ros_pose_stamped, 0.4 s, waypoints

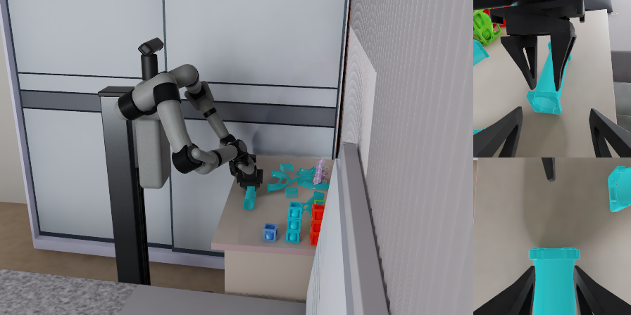R 357 82 46, 1 50 -86, 100 0 1, 34. L 322 154 77, 24 -92 -31, -97 -19 -18, 59. Camera 480 -1755 855, -9 93 -34, 100 10 0
right_pose: {position: {x: 0.3572, y: 0.0819, z: 0.0461}, orientation: {x: -0.680, y: -0.685, z: -0.188, w: 0.181}}
right_gripper: {position: 0.0336}
left_pose: {position: {x: 0.3220, y: 0.1537, z: 0.0768}, orientation: {x: 0.587, y: -0.556, z: 0.498, w: 0.314}}
left_gripper: {position: 0.0589}

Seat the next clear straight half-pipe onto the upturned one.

right_pose: {position: {x: 0.3525, y: 0.0774, z: 0.0364}, orientation: {x: -0.685, y: -0.682, z: -0.181, w: 0.181}}
right_gripper: {position: 0.0228}
left_pose: {position: {x: 0.3219, y: 0.1538, z: 0.0766}, orientation: {x: 0.587, y: -0.556, z: 0.497, w: 0.314}}
left_gripper: {position: 0.0602}
